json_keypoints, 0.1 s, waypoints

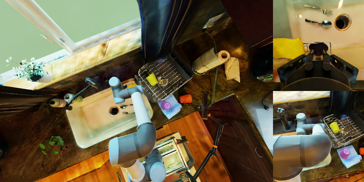R 672 26 -73, -8 -4 -100, 9 100 -4, 31. Camera 462 -41 1032, 13 -5 -99, -40 -92 0
{"arm": {"points": [681.6, 30.4, 46.8, 670.2, 0.5, -71.7, 674.8, 51.7, -73.9]}}

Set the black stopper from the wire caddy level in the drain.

{"arm": {"points": [688.6, 29.6, 58.3, 673.4, 15.0, -60.3, 675.2, 35.7, -61.3]}}
